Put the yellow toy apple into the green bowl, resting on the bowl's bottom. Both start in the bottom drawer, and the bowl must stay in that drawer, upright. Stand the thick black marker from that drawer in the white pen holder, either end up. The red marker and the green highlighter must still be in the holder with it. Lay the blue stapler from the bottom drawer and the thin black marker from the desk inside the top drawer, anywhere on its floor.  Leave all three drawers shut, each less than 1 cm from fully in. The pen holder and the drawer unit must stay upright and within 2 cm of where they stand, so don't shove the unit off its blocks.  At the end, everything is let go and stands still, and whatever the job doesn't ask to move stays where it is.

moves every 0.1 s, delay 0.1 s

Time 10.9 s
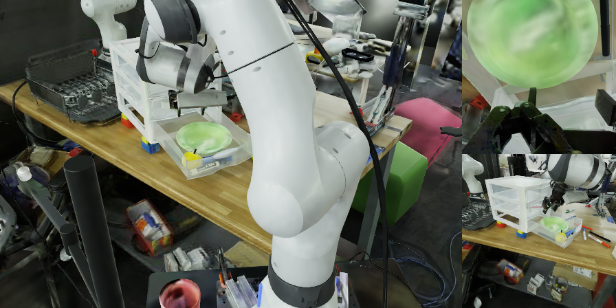C532 R468656551488592538401494484065e491538429

R509501451484526501500
R508502453484526501500
R508503454484526501500
R507504455485526500500
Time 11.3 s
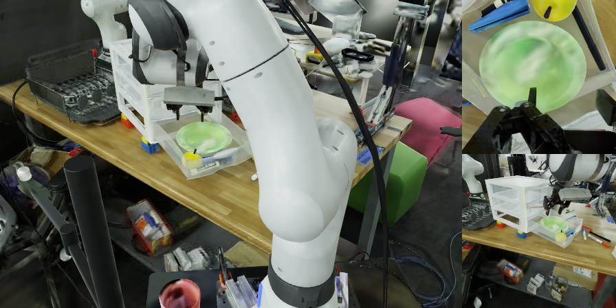C532 R469655541496596526401493510065e487536422

R507505456485526500500
R506507458485526500500e500495490
R506509461485526500500e500497494
R505511465484526500500
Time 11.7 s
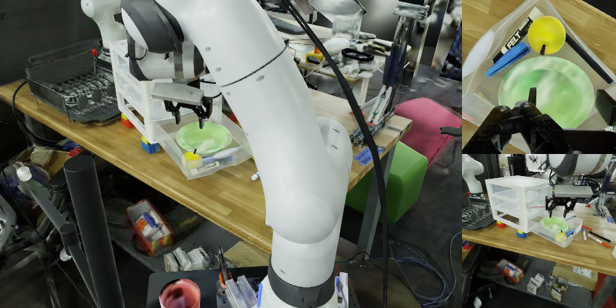C532 R470656531501599513406497535065e486536419

R503511469484526500500
R500515477485525500500
R499518484486523500500
R498519490489518500500
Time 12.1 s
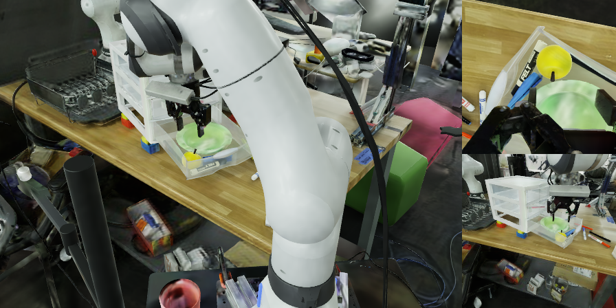C532 R471658525503600500416503554065e485537420

R496519494491515501500
R494518495492513502500
R492517494493512502500
R492516495493511503500
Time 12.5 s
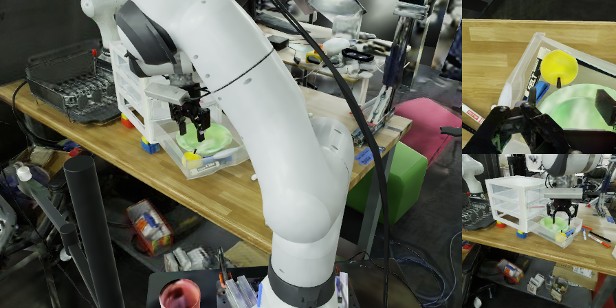C532 R471663525505600491426509566065e482542424

R491515495493510503500
R491515495493510503500
R492511494495508504500
R493509494496505504500
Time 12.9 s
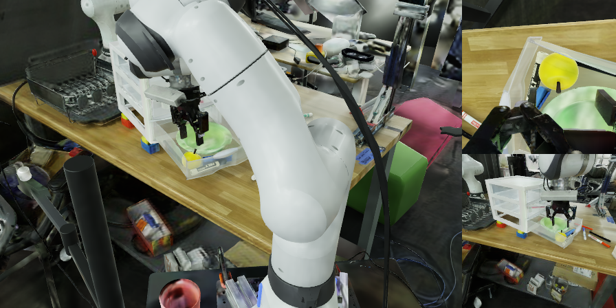C532 R471665525504599487430512571065e480545426

R493506493497504504500
R492504492497503504500
R492503492497503504500
R492503492497503504500
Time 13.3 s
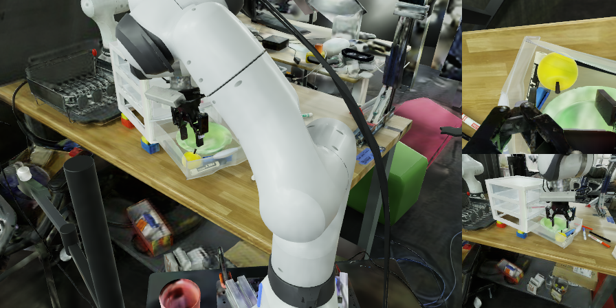C532 R470666525504599486432513572065e480546427

R495503493498502503500
R497502495498501502500
R499500497
R500499498
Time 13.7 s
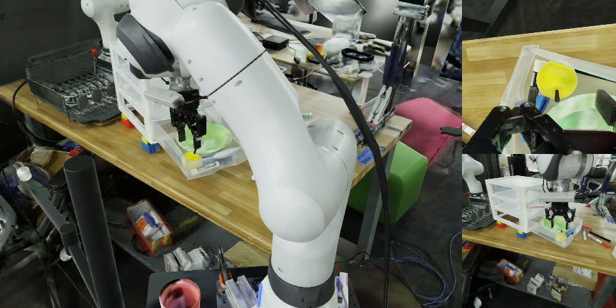C532 R469667524501599484433513573065e480546428

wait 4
R500508498499500499500
R501517497498500498500
R502524497497500497500
R504528498497500497500
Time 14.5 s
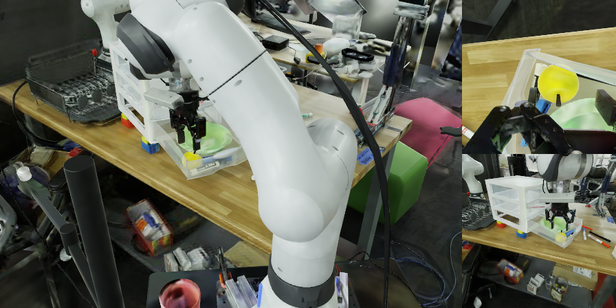C532 R469669523501598482433514573065e480547428

R504527500498500497500
R504524502499500497500
R503520503
R502518503
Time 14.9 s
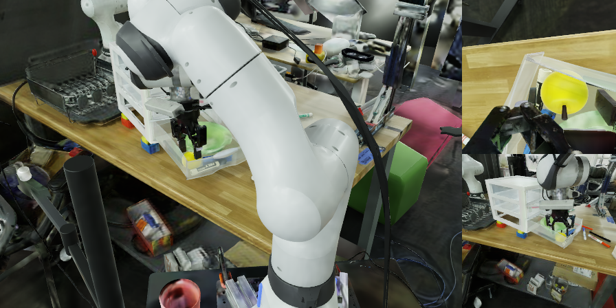C532 R470676521503598479433518572065e479550431

R502513504
R502510505
R502507506
R502505506
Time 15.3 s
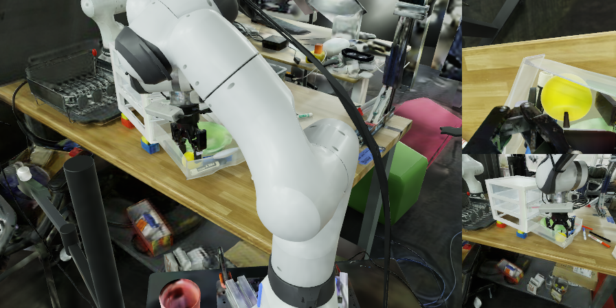C532 R470678520503598478434518572065e478552431

R502505506502499499460
R502505506502499499460
R502505505502499499460
R502505505502500499460
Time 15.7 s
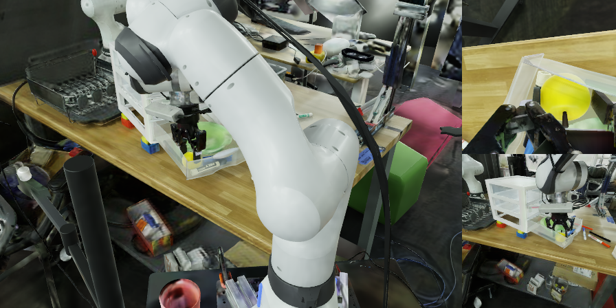C532 R469678521503598478433518572057e478552431

R502505504502500499460
R502504504502500499460
R502503502
R501502501
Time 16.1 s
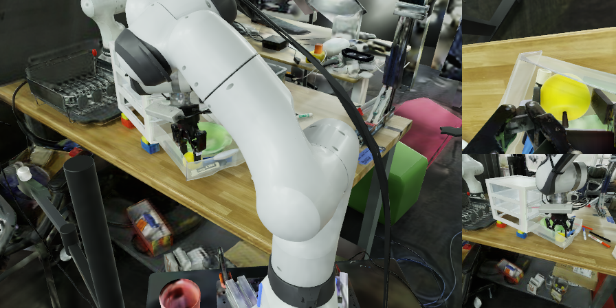C532 R470679522504598480434518573057e477552431

hold
hold
R500488499
R500476499
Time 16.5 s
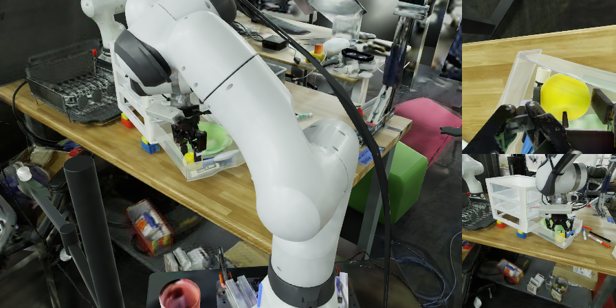C532 R470679522504598480434517573057e477552431

R501461501
R502448501
R502454497e517474492
R502464491496500501490e517477494
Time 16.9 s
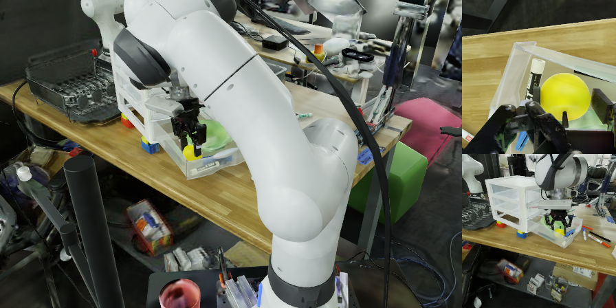C532 R470672526505599484433515572057e478551430

R502475487496501501490
R503483486495501500490
R503487486495502500490
R503488486495502500490
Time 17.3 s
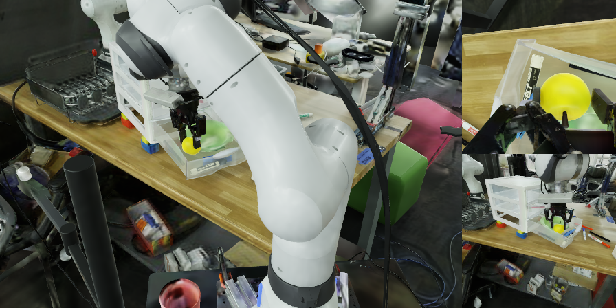C532 R470668526505598483432516572057e479548429

R502488489497502500490
R500490492
R499494494
R499499495
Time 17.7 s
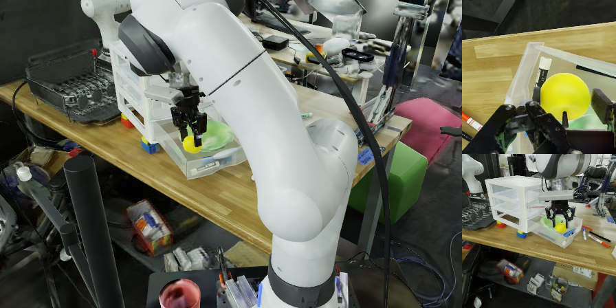C532 R470665524505598481433518573057e481546429

R500502497
R501503499
R501503502
R500502503
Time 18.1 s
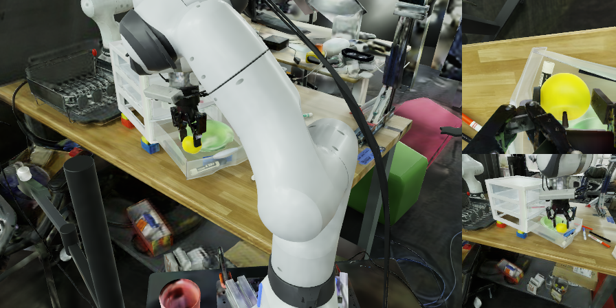C532 R470665522504598479434518573057e482545429

R500501504
R500501504
R500501504
R500501504
R500501504
R500501503
R500501503
R500502502
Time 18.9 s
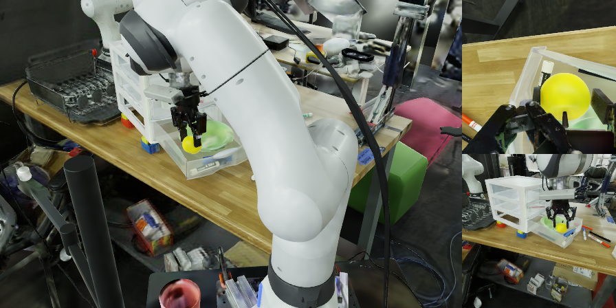C532 R470665523504598480434517573057e482545429

R500502502
R500502501
R504500516504501502490
R508499531509502503490
R512498542512503505490
R509499534509502505490
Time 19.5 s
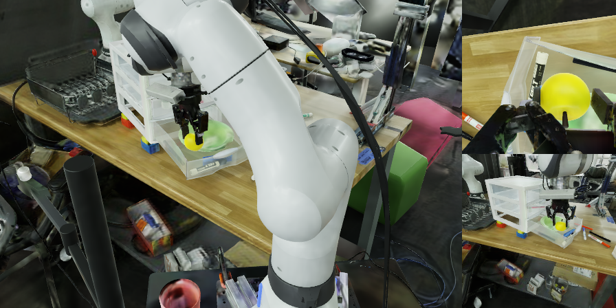C532 R473665529503599488435511575057e482546430

R508500536509502506490
R507501539511502507490
R506502544512502507490
R506510539510501506490
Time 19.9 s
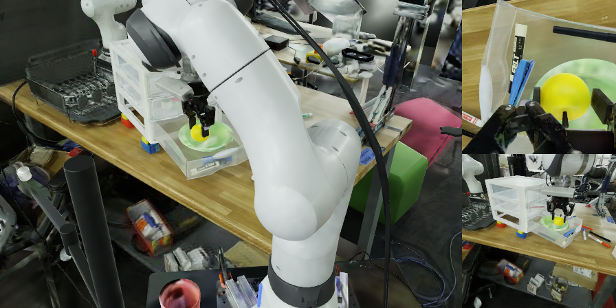C532 R476664540498600499438500578057e484547433

R505516532508500505490e504514518
R503519526506500504490
R500521519504499503490
R498518514502499502490
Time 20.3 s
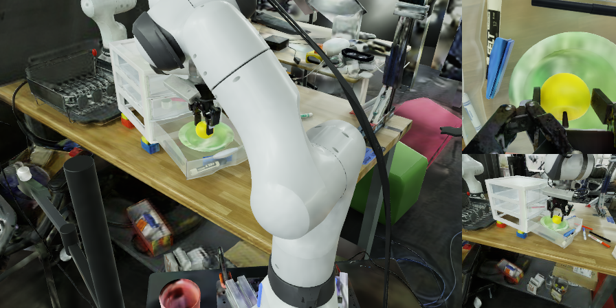C532 R479668548495600505439493579057e485549437

R497516510
R496513509
R497512508
R497511508
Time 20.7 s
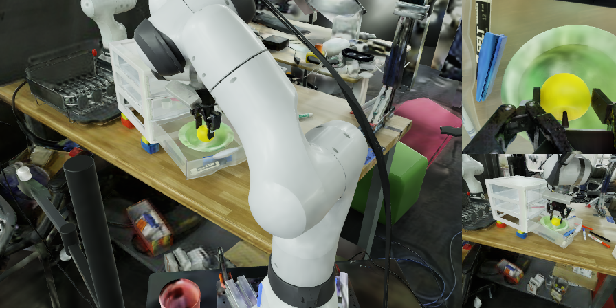C532 R479672550495600506439493579057e485552439

R498511507
R498510507
R498507506
R497504505501498502490
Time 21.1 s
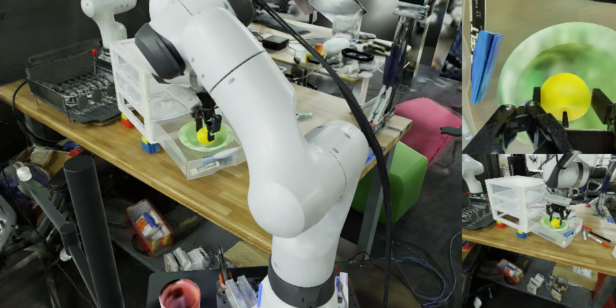C532 R479675550495600506439493579057e484554440

R497502504501498502490
R497501504501498502490
R498501503
R499501502
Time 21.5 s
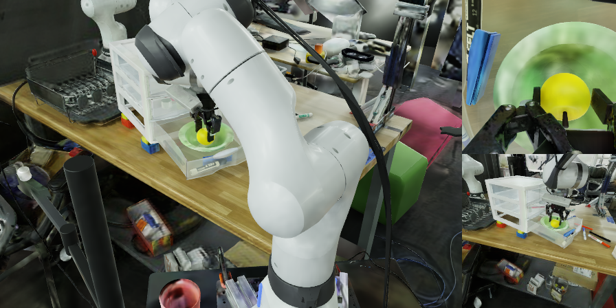C532 R478675551494600506438491578057e484555441

hold
hold
hold
hold
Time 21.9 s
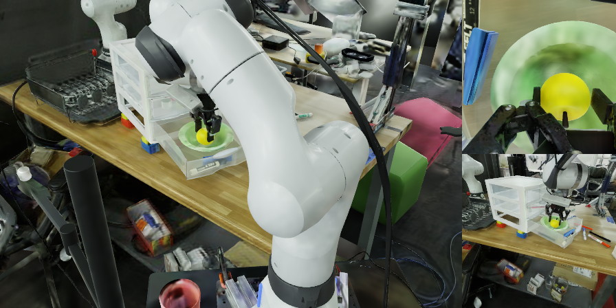C532 R478675552494600506438491578057e484555441

hold
R500500500500500500514
R500500500500500500513
R500500500500500500513
R500500500500500500509
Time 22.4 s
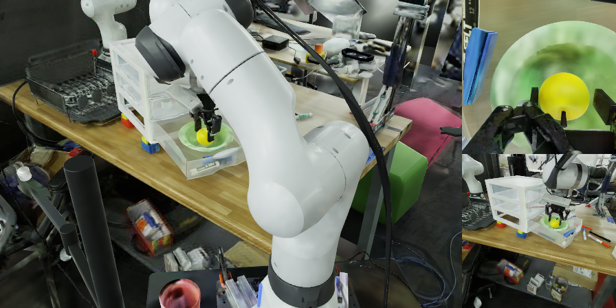C532 R478675552494600506438491578069e484555441

hold
hold
hold
hold
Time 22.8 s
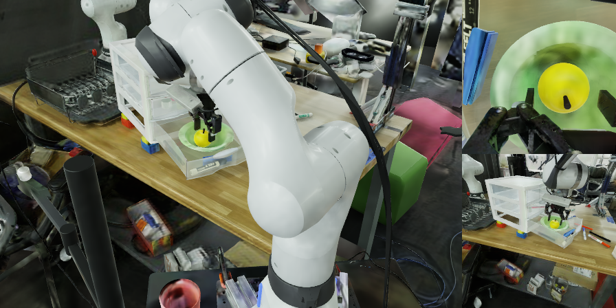C532 R478675552494600506438491578070e484555441

hold
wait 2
R503479496501500501500
R505458493502500502500
R505448491507500506500
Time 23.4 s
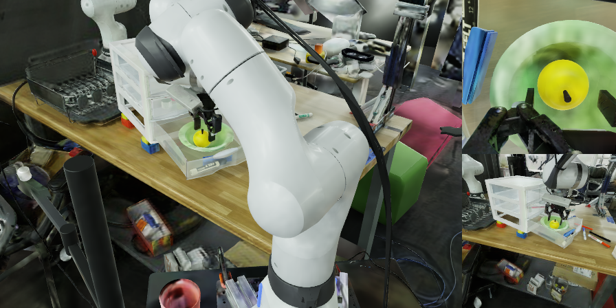C532 R479674552494600507438490578070e485554440

R503443485510500510500
R502450479514500514500
R501458474516500516500
R501465472518500517500
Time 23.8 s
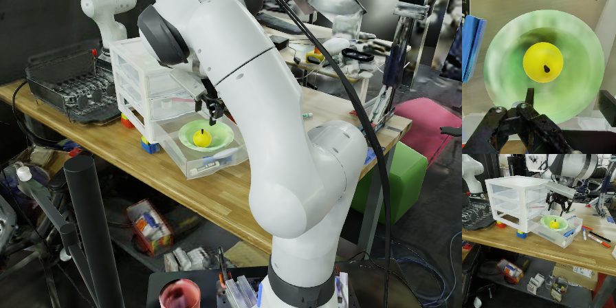C532 R480659556483596523441472575070e490544435

R499468471518500517500
R498468473519499517500
R499466476519499517500
R499464480520498517460
